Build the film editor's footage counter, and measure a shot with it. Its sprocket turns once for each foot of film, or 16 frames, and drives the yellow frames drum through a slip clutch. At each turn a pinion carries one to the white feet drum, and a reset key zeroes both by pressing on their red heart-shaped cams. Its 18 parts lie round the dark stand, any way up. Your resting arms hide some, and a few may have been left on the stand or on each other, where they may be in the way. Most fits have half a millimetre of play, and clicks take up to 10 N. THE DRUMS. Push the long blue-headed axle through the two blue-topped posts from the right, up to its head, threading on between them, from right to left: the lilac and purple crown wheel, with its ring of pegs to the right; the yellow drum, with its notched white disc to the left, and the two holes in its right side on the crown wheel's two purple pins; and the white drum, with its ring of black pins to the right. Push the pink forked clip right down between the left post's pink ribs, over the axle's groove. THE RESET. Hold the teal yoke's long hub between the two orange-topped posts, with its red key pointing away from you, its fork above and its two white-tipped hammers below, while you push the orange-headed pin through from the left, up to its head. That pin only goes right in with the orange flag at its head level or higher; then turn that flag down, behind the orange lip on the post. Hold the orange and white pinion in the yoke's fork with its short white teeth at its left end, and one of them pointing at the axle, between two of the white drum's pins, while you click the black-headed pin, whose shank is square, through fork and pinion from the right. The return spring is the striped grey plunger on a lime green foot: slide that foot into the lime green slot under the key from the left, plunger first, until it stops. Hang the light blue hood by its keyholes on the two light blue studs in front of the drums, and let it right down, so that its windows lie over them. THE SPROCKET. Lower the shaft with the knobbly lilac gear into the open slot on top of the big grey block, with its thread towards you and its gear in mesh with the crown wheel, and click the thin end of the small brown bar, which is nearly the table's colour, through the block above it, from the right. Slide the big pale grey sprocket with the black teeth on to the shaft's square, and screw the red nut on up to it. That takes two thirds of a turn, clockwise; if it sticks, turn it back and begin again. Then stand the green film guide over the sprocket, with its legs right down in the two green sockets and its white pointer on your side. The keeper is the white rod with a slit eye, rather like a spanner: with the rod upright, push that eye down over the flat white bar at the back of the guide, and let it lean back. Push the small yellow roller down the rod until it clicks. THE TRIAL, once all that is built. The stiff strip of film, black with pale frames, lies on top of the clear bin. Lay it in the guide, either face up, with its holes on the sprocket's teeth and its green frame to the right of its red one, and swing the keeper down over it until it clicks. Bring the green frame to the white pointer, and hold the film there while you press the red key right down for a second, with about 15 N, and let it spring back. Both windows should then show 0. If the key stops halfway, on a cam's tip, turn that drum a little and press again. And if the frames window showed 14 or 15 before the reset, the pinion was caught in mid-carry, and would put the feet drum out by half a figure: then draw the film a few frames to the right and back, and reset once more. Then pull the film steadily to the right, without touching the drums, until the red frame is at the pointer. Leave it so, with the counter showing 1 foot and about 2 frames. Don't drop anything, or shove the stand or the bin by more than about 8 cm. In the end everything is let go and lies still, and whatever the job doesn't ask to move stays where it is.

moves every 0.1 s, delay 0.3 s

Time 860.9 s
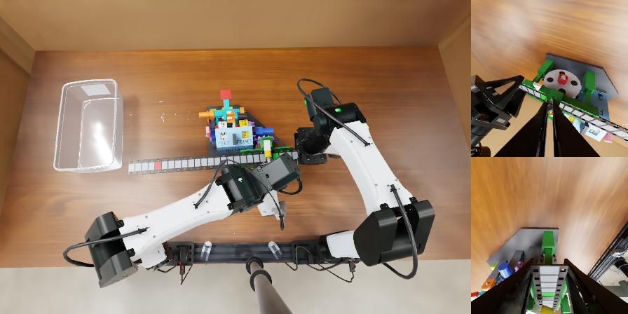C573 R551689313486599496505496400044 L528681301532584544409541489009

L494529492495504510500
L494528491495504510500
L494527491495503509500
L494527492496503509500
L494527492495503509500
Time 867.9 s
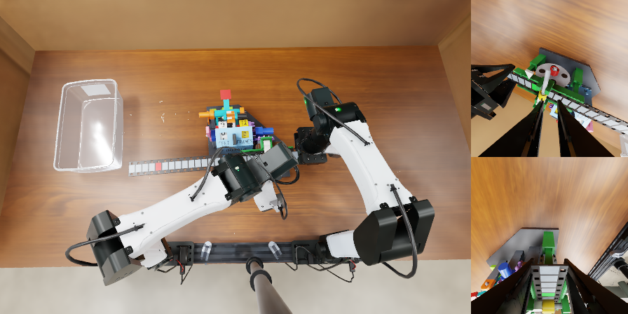C573 R551689313486599496506496400044 L521676306525588540414539468022

R504500500 L490490524486478488500
R506500500 L491490525487478488500
R507500500 L490492525487478488500
R507500500 L490494525487478488500
R506500500 L490495525487478488500
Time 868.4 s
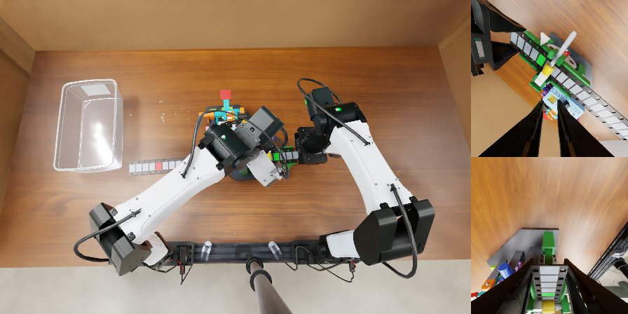C573 R551689313486599496506496400044 L516672317524590535430542442022

R506500499500501499490 L490496524486478488500
R507500499 L490497525486478487500
R506500499 L490498525487478487500
R505500499 L490500525487478487500
R504500499 L490502524487478488500
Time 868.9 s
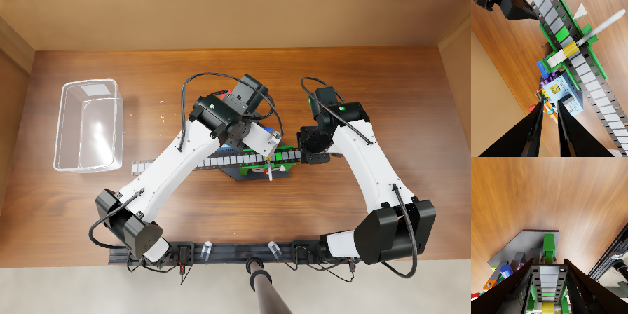C573 R553689313486599496506497400044 L510671329526592530456538419022

R504500499 L490503525487477488500
R503500499 L489505525486477488500
R502500499 L489506525486477487500
R502500499 L489507525487477487500
L489508525487478487500
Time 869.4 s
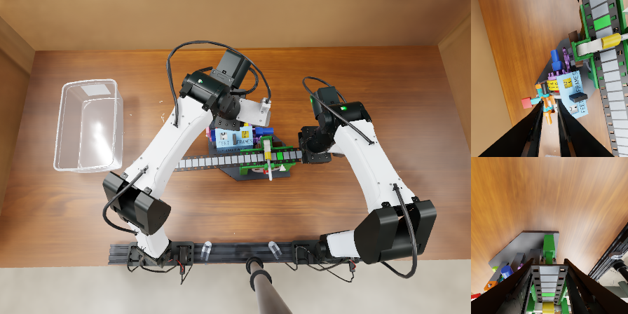C573 R554689313486599496506496400044 L504673341530592524489529405022

L490510525487478487500
L489511525486477487500
L489513525486477487500
L489513526486477487500
L489513525487478488500
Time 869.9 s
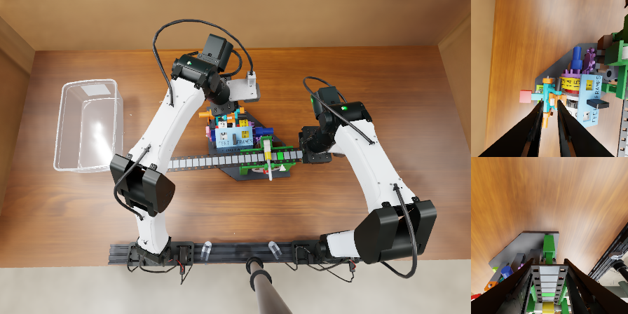C573 R554689313486599496506496400044 L499678351534592521517516403022

L490512522488480489500
L492509516490484490500
L494506513492487491500
L495504512493489492500
L495504511494490493500
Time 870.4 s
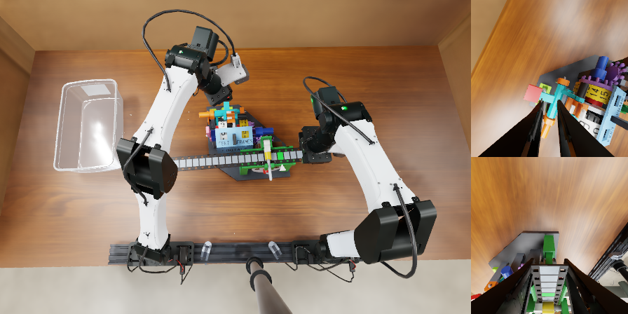C573 R554689313486599496506496400044 L494686362539590518546498411022

L494504509495492494500
L495503506496494495500
L495502507497495496500
L495502508497495496500
L494503509497495496500
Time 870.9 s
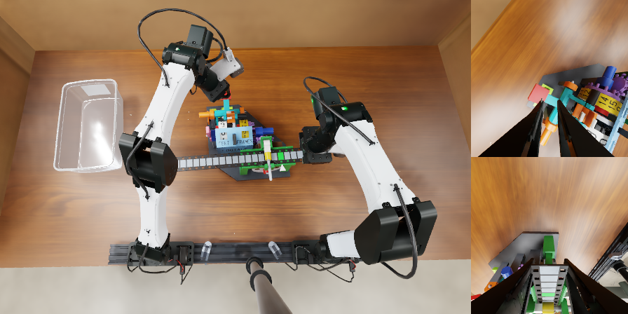C573 R554689313486599496506497400044 L492688365542589517555490417022

L494504508497495496500
L495503505497497497500
L496501502498498497500
L497499501498499497500
L497499501498499497500
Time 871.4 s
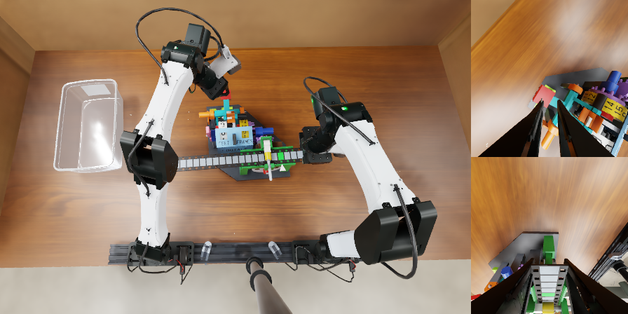C573 R554689313486599496506497400044 L491689367543589518559488420022

L497499501499499497500
L496500501498499498500
L497501500
hold
hold
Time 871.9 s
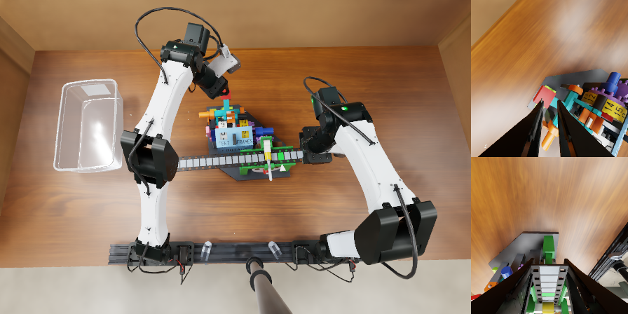C573 R554689313486599496506497400044 L491689368544588517559486421022

hold
hold
hold
hold
hold
